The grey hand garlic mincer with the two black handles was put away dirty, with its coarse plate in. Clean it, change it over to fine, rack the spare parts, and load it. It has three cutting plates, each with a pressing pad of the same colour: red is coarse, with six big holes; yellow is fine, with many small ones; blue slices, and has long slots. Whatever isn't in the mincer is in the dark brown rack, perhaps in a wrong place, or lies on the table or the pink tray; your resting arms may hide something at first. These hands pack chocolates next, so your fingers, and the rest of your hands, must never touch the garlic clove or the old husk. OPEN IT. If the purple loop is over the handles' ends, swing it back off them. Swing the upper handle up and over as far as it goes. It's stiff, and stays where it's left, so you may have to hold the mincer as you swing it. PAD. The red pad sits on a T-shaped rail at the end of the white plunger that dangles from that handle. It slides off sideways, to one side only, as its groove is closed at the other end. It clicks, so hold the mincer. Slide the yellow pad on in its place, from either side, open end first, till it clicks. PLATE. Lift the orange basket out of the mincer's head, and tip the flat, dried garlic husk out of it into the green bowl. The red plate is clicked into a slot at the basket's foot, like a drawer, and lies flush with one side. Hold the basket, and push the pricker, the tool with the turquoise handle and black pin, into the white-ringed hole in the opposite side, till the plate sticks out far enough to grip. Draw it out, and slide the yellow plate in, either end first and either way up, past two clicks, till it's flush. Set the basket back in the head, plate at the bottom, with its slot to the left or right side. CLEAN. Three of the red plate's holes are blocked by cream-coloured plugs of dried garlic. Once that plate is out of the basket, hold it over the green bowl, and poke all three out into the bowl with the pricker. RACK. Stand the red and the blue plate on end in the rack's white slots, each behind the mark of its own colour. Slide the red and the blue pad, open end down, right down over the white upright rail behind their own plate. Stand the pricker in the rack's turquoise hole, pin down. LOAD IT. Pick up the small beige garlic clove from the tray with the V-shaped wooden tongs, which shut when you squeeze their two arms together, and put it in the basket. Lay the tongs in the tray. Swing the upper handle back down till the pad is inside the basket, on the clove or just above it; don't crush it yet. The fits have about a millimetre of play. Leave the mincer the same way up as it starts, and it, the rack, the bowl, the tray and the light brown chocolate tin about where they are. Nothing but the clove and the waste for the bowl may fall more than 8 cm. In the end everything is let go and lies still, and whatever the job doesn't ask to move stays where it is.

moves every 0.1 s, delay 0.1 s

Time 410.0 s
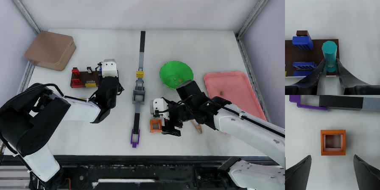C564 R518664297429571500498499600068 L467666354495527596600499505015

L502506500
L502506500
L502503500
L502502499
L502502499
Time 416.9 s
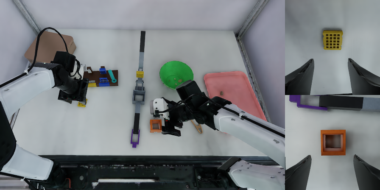C564 R518664297429571500498499600068 L431671323502598521599500489058

L502502497497502500500
L501501498
hold
hold
hold
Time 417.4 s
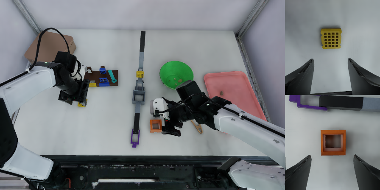C564 R518664297429571500498499600068 L431672322502598518599500487058

hold
L502506503
L503511504501500500500
L504514505
L504514506
L503514505
L502514503
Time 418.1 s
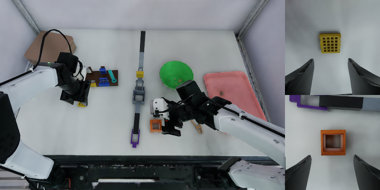C564 R518664297429571500498499600068 L432674324502598518599500487058

L502515501
L502516500
L501517499
L501514498
L501511497
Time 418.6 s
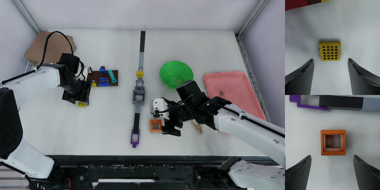C564 R518664297429571500498499600068 L432677325503598519599500487058

L501508497
L501507496
L501507496
L501506496
L501503498
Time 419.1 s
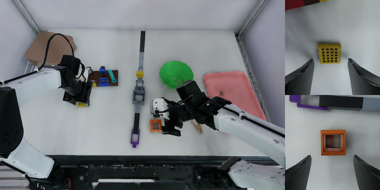C564 R518664297429571500498499600068 L432679325503598519599500487058

hold
hold
hold
hold
L499500499500500500464
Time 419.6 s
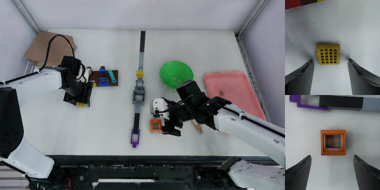C564 R518664297429571500498499600068 L432680325503598519599500487058

L499500499500500500464
L499500500500500500474
L499500500500500500487
L499500500500500500487
L499500500500500500487
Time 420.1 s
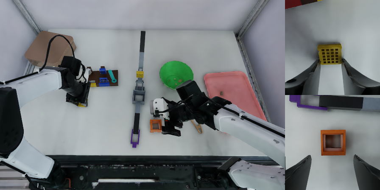C564 R518664297429571500498499600068 L432680325503598519599500487035

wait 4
R498504500 L499492500
R497507500 L499485500
R497509500 L499480500
R496511499 L499476500
R497510498 L500476503
R495511498 L500477505503500499490
R494512499 L500480507504500499490
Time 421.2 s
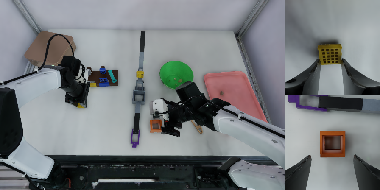C564 R518665297428570500498497600068 L432678323502599516599500487035

R493514499 L500483506504500499490
R493514499 L501484507504500499490
R493514500 L501484507504500499490
R494512501 L501485506503500499490
R497510501 L501490505
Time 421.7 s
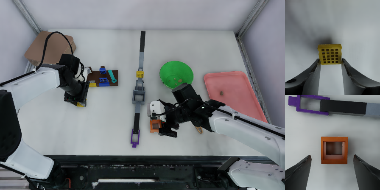C564 R515668296428569499496498600068 L432675324503598518599500487035

R500509501 L501496501
R501508501 L500501499
R501508501499502498500 L500502498
R501508501499502498500 L500502499
R501507500
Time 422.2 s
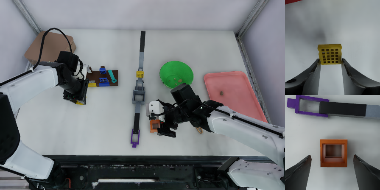C564 R514668296428569499497498600068 L432673324503598519599499487035

R501505500 L500502500
R500502501
hold
hold
hold
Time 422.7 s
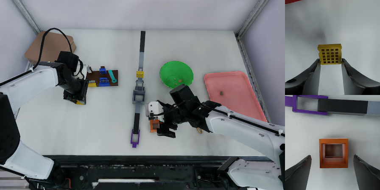C564 R515670296429570500498499600068 L433673324503598519599499487035

hold
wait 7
R500499500500499500464
R500499500500499500464
R500499500500499500475
R500499500500499500487
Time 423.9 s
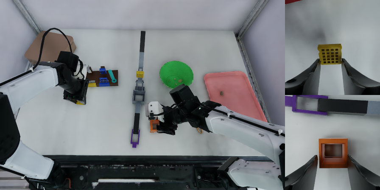C564 R515670296429570500498499600046 L433673324503598519599499487035

R500499500500500500487
R500499500500500500487
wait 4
R501487500499501500490
R502475500498502500490
R503471496487510499490
R503469494478519500490
R504472488466529499490
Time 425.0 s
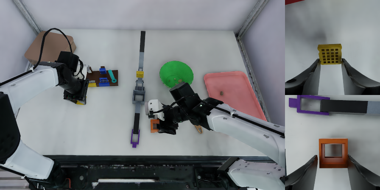C564 R515666296430572498501504600046 L433673325503598519599499487035

R507476482456537498490
R507475480450541498490
R505473480447543499490
R504472482445544499490
R502472483444544499490
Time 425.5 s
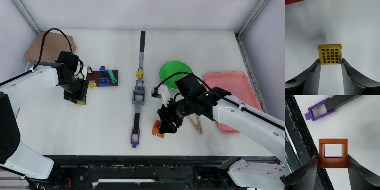C564 R518658292432573494542547578046 L433673325503598519599499487035

R500476486453536499490
R499479489462528500490
R497484492475517501490
R496487495484511502490
R496490497490506502490
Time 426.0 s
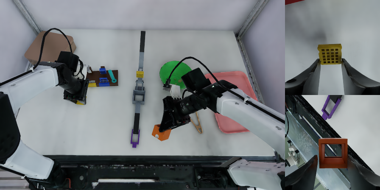C564 R519653289431571487565569530046 L433673325503598519599499487035

R496491499493504502490
R497492500495503502490
R497492500496503502490
R498490500491507502490
R500489500486511501490
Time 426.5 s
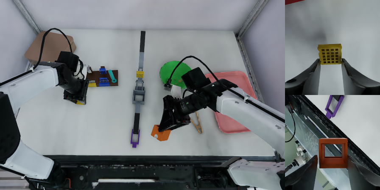C564 R519651288430570485566571522046 L433673325503598519599499487035

R502484502473521499490 L499494496
R504480502461529497490 L497488492500499499490
R505477503452535496490 L513480490500497492490
R505475504448537496490 L528472489500495486490
R503479502455531496490 L554463492501491476490
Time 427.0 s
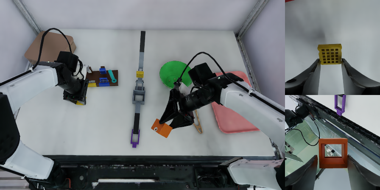C564 R520645291426566483568570476046 L433672324505598518599497488035

R501483501464524497490 L573458496501488469490
R500489498476515498490 L589455501501486464490
R499493497485508499490 L595453504501485461490
R500496498491504500490 L595450504499484460490
R500498498494502500490 L594445504499484459490
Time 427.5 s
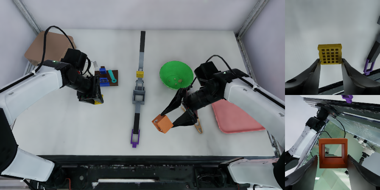C564 R521640293424562480559553439046 L457664321534592519594465502035

R500499498496502500490 L591438497495487459490
R500499498496501500490 L588433490491489459490
R501496501491506500490 L581429478485494461490
R503494504486510499490 L576425469482498462490
R506489511472520498490 L569422462480502464490
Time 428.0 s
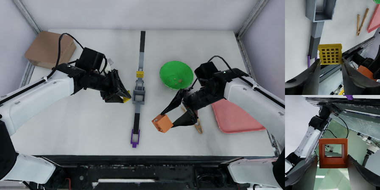C564 R521639293423560479555547431046 L490648316568572514569431523035

R508485517461527497490 L564419460479504465490
R511483521452532497490 L555423464482505468490
R513483522447534497490 L547429468484505471490
R515485524444535498490 L539437474487505475490
R517487524442535499490 L534443476489505477490
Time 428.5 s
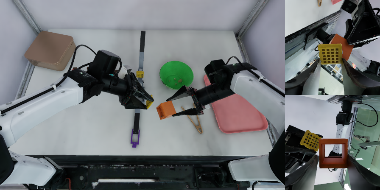C564 R525635301418554481528509404046 L508633305585552499548422539035

R517489524443533499490 L530450478491505480490
R516490523446531500490 L528457479492505481490
R510492514461521500490 L523472487494504485490
R504495505474512500490 L520486495496504489490
R500497498485505500490 L514492499498503493490
